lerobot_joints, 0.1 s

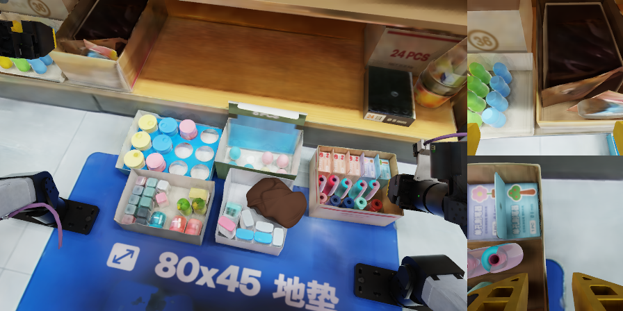R joints 15 41 31 -50 8 11, 192 -371 101, 51 0 -86, 4 -100 2, 28. L joints 18 52 64 -49 14 10, 272 445 298, 82 0 -57, 0 -100 0, 93. Camera -125 -59 703, 46 10 -88, 21 -98 0
{"right_j1.pos": 15.3, "right_j2.pos": 41.4, "right_j3.pos": 30.8, "right_j4.pos": -49.5, "right_j5.pos": 7.8, "right_j6.pos": 10.7, "right_grip.pos": 30, "left_j1.pos": 17.8, "left_j2.pos": 52.0, "left_j3.pos": 64.5, "left_j4.pos": -48.6, "left_j5.pos": 14.3, "left_j6.pos": 10.3, "left_grip.pos": 100}

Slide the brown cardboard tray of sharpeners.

{"right_j1.pos": 13.3, "right_j2.pos": 43.4, "right_j3.pos": 27.4, "right_j4.pos": -42.7, "right_j5.pos": 4.8, "right_j6.pos": 7.9, "right_grip.pos": 28, "left_j1.pos": 17.8, "left_j2.pos": 52.0, "left_j3.pos": 64.5, "left_j4.pos": -48.6, "left_j5.pos": 14.3, "left_j6.pos": 10.3, "left_grip.pos": 100}
